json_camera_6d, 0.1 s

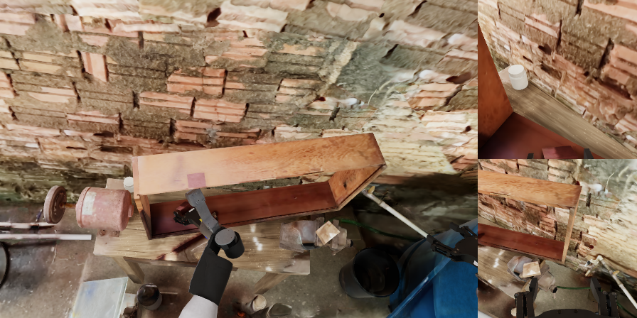R 497 182 826, -42 -40 82, 90 -32 30, 70. L -183 168 1167, -60 -28 75, 75 -53 40, 69. Camera 1179, 13 -48 -87
{"right": {"position": [0.497, 0.182, 0.826], "rotation": [-0.141, -0.861, -0.488, 0.898, -0.319, 0.304], "gripper": 0.070}, "left": {"position": [-0.183, 0.168, 1.167], "rotation": [-0.280, -0.802, -0.528, 0.750, -0.526, 0.400], "gripper": 0.069}}

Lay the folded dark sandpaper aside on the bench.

{"right": {"position": [0.497, 0.182, 0.826], "rotation": [-0.141, -0.861, -0.488, 0.898, -0.319, 0.304], "gripper": 0.070}, "left": {"position": [-0.188, 0.166, 1.171], "rotation": [-0.281, -0.801, -0.528, 0.750, -0.526, 0.400], "gripper": 0.070}}
